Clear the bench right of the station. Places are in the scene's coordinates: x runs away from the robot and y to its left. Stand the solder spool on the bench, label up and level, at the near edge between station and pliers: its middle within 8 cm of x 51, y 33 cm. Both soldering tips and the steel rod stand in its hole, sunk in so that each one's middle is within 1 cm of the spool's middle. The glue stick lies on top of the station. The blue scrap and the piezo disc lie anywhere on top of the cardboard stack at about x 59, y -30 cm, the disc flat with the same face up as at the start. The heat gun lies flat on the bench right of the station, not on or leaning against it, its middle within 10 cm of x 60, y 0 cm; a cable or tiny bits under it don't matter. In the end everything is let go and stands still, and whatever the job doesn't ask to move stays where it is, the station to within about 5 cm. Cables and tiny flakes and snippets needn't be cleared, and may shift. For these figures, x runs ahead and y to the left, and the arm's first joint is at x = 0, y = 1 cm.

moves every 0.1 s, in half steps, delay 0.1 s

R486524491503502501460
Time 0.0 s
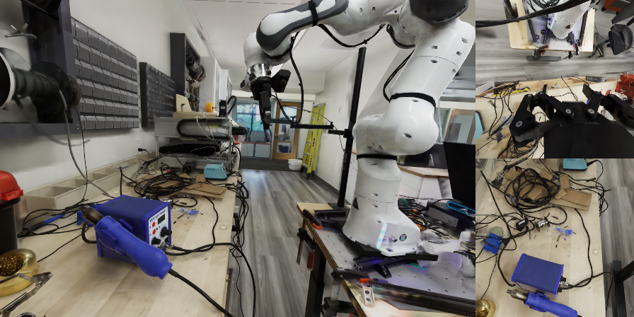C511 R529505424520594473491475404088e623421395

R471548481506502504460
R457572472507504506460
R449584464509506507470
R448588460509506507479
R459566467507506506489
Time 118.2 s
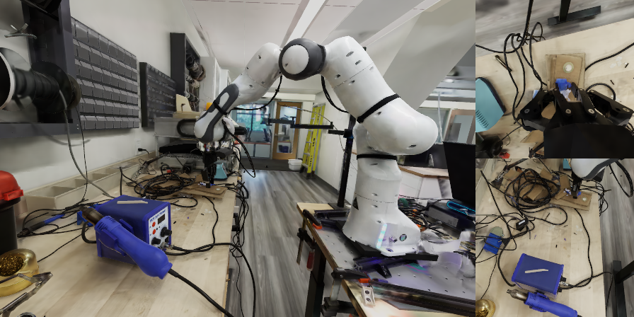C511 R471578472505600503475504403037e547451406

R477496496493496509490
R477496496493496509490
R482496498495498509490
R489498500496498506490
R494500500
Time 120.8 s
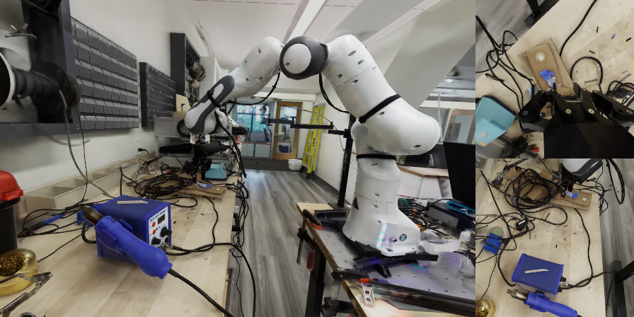C511 R458570465498600501434499424043e546451402

R472498472498560494480
R471500475498560494489
R468502474498560494500
R470504473498560494500
R471506475498560494500
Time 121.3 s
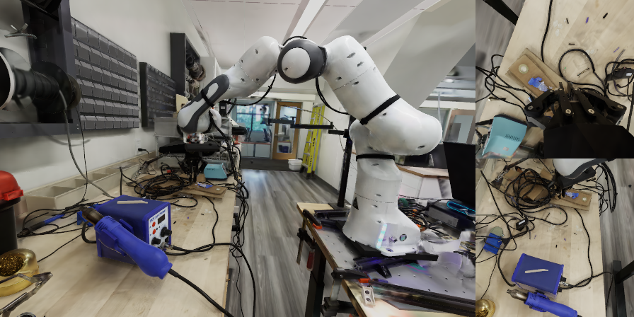C511 R451569460498600500412498452017e543454398

R471506475498560494500
R471508475498560494500
R471510475499562496500
R471512475500562496500
R472514477500560494500
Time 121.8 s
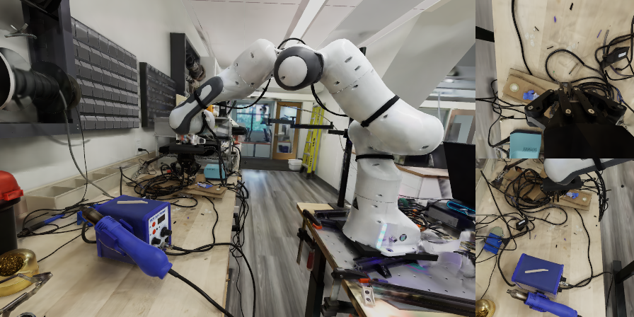C511 R445571455498600500401498486017e540459395

R473516476498560494500
R482512486498544494500
R485514489498540494500
R490514491498538494500
R490512491498538494500
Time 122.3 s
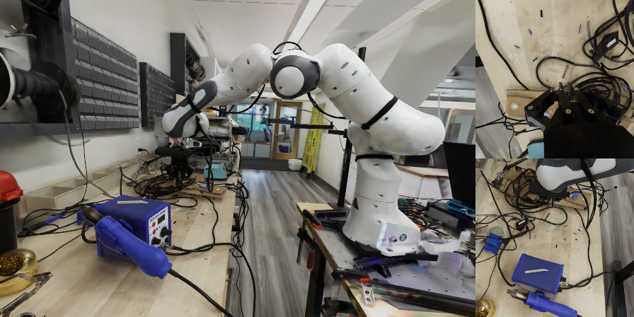C511 R440574451498600500401498515017e537463393

R494508491499530496500
R497510493499528496500
R500512494499528496500
R500514494498530494500
R500516494498530494500
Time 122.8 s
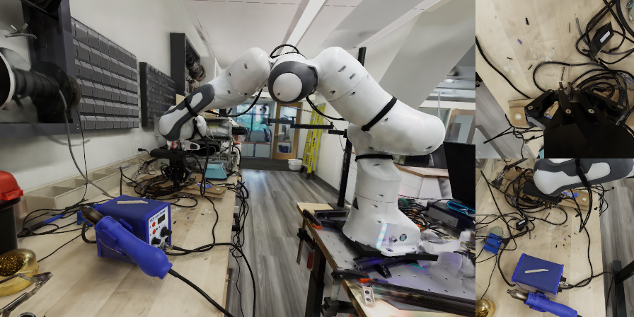C511 R438576450498600500405498531017e536466392

R500512496499526496500
R503508497499518496500
R504502499499512496500
R504498499499508496500
R504496499499506496500
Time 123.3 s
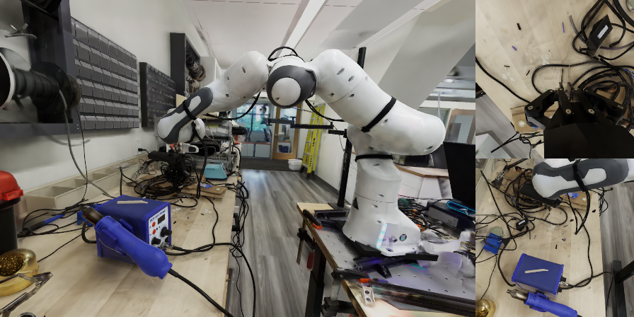C511 R437579449498600500409498540017e535468392

R506496498499506496500
R506498498499506496500
R504500499
hold
hold
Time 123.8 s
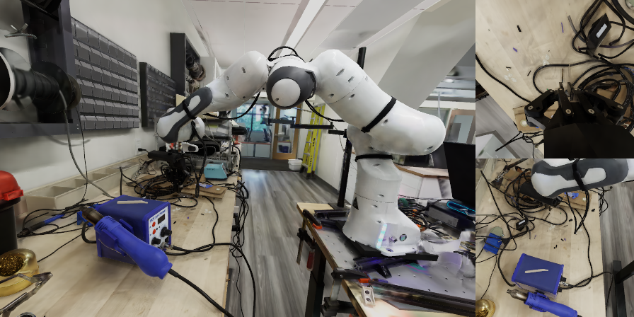C511 R438578449499600500410500543017e534469392

hold
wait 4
R497512493500498500500
R493526488500496500500
R488538481
R485548478500494500500
